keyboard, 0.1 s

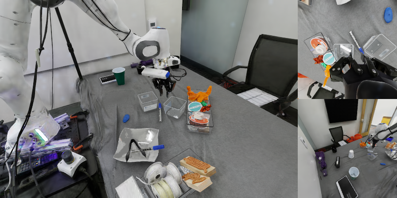R 55 485 739, 6 100 -7, -80 9 59, 36. Camera 608, -4 57 82, 100 7 0

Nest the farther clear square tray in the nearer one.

-
